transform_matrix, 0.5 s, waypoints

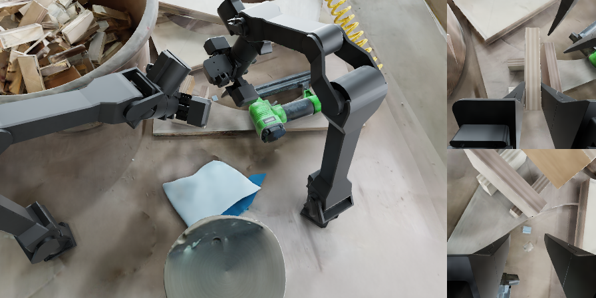R 342 -109 73, 3 38 -93, 92 36 17, 46. L 279 -1 109, 49 -28 -83, -42 -91 6, 14. Camera -105 -52 715, 38 -6 -92, -12 -99 2
right matrix: -0.398 0.917 0.026 0.342 0.854 0.361 0.375 -0.109 0.335 0.172 -0.927 0.073; gripper: 0.046
left matrix: 0.765 -0.420 0.488 0.279 -0.318 -0.906 -0.280 -0.001 0.560 0.059 -0.826 0.109; gripper: 0.014

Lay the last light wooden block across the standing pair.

right matrix: -0.332 0.943 -0.028 0.348 0.874 0.318 0.366 -0.108 0.354 0.097 -0.930 0.063
left matrix: 0.787 -0.394 0.475 0.281 -0.316 -0.918 -0.239 -0.001 0.530 0.038 -0.847 0.107; gripper: 0.000
